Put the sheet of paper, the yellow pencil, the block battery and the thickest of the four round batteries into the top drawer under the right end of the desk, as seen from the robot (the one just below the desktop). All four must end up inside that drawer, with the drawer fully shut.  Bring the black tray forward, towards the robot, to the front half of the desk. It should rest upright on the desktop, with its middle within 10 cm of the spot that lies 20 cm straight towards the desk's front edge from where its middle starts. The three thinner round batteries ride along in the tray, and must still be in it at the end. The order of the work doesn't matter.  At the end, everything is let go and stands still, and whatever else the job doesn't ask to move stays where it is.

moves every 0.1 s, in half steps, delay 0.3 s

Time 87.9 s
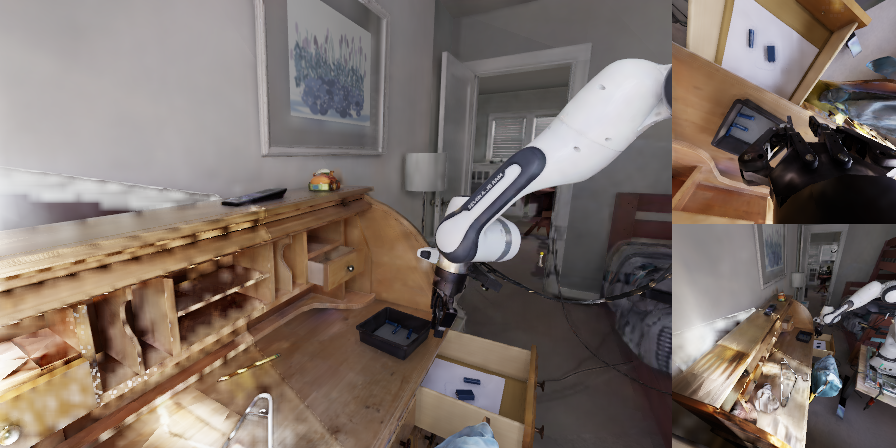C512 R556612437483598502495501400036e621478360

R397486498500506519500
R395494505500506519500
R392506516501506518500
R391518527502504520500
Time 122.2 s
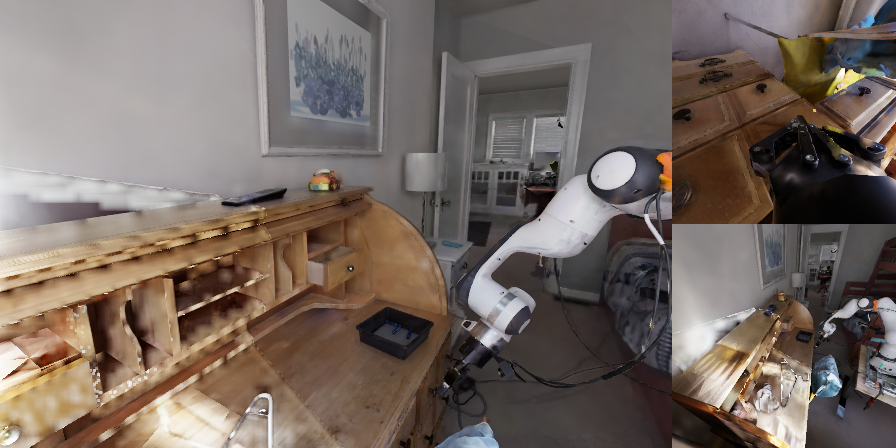C512 R564661443435575486455447429000e641516402

R487510506
R489506505
R490502507
R490498507
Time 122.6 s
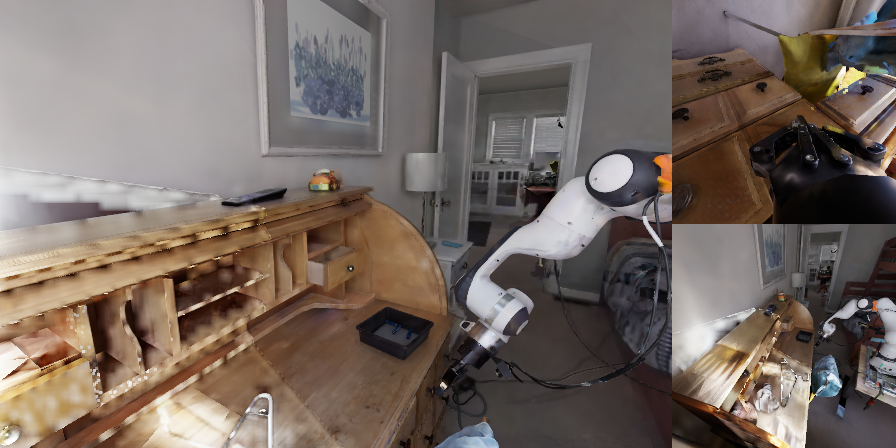C512 R563663444435574485455446429000e640517402

R490498507
R490498507
R490498507
R490498507
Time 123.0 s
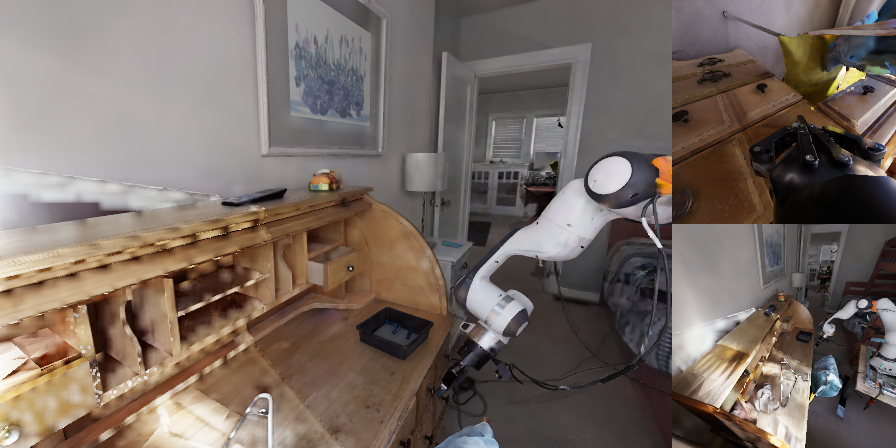C512 R563663444435574485454446429000e640518402

R490498507
R490498507
R490498507
R498494501
R509490495
R535470483499498496540
R560450469498496494540
R588414458496490487540
R615386444492486480540
R603402446492488481540
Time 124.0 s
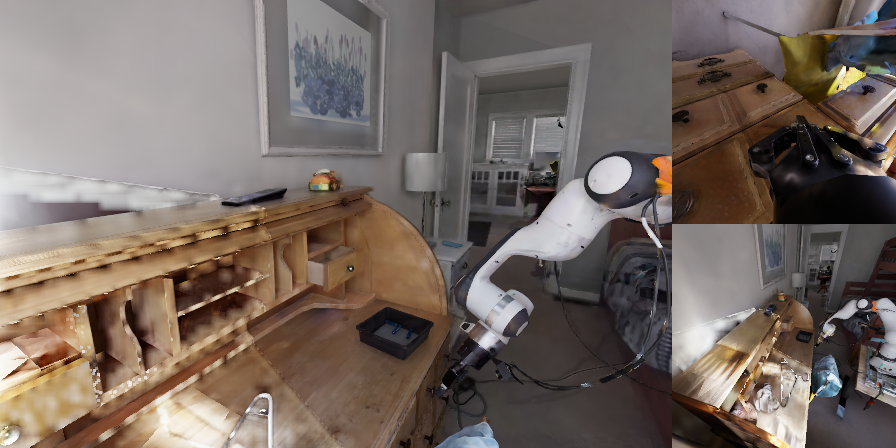C512 R564662444435574486454446429013e641515401

R578428449493492485540
R554462452495494489540
R542488454495494489537
R538498459495496491527
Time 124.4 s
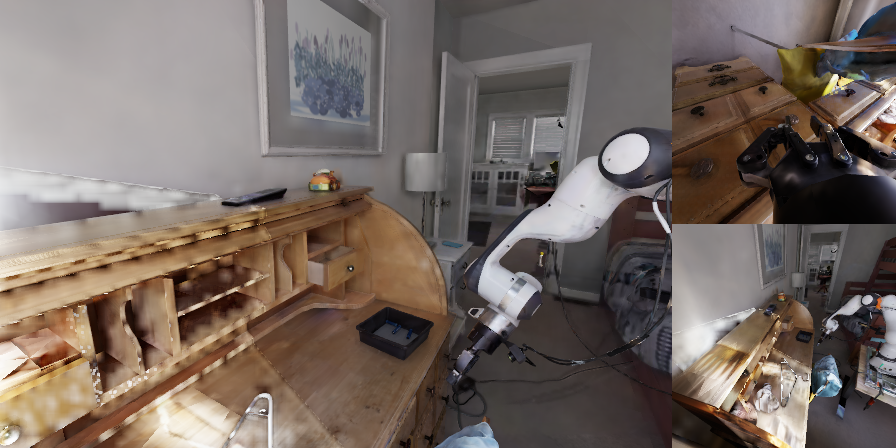C512 R573650443439577482455447428051e642505397

R536500466496496493518
R528496475498496494509
R518492484
R508492491
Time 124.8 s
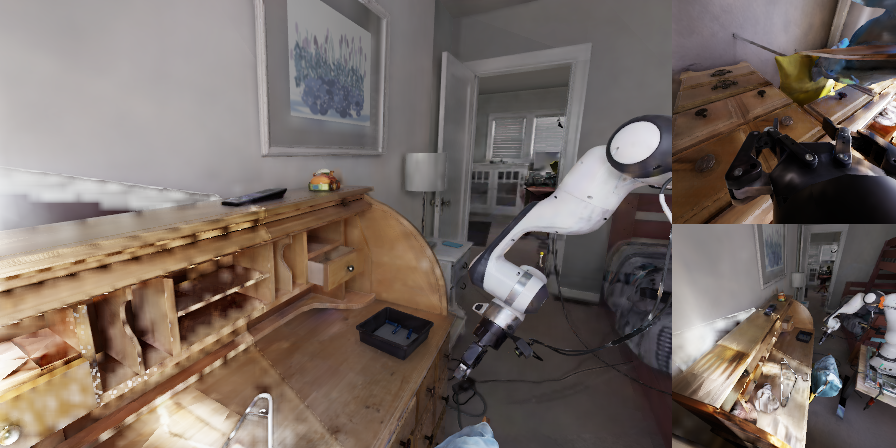C512 R576649439441578480454447428088e642501394

R501494498
hold
hold
R499504502
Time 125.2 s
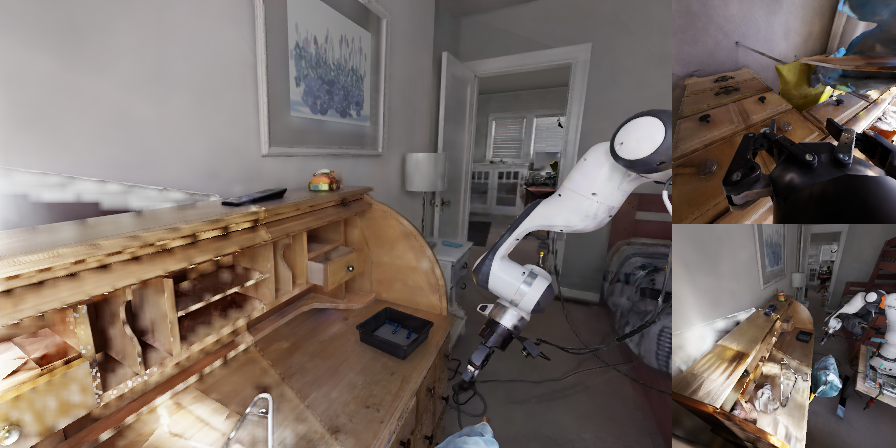C512 R578648437443579479454448428088e643499393

R499504502
R499504502
R499504502
R499504502
R499504502
R499504502
R499504502
R499504502
R499504502
R497502503
R497502505
R497500505
hold
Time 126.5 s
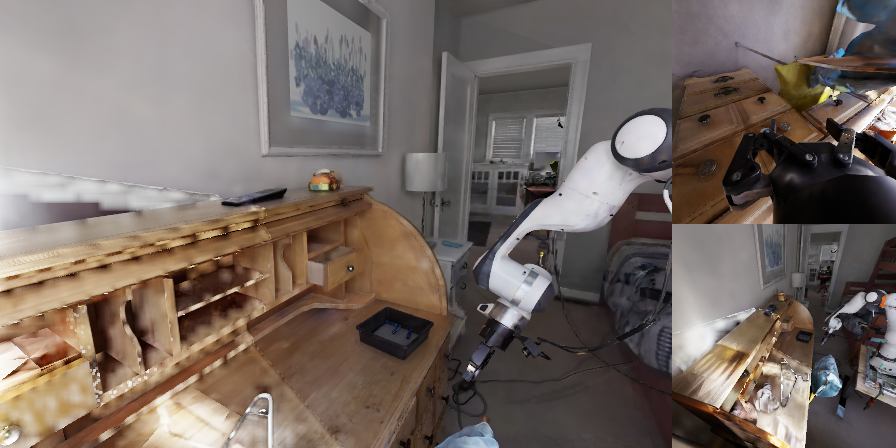C512 R578648437443579479454448428088e643499393

hold
hold
hold
hold
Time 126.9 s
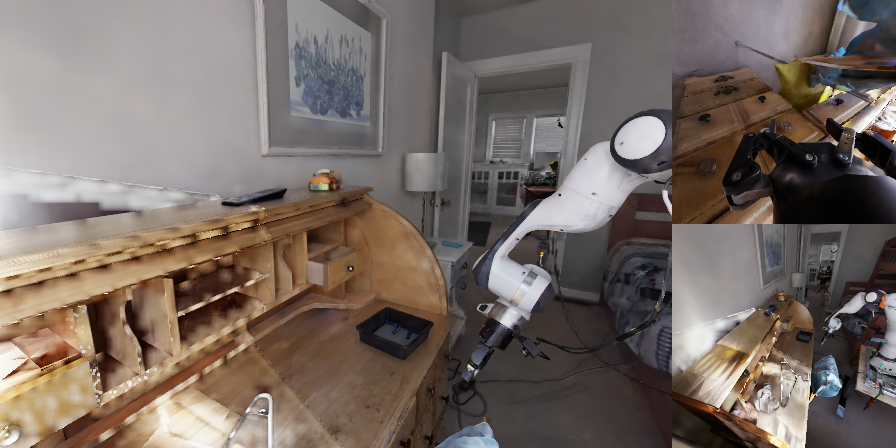C512 R578648438442579479454448428088e643499393

done
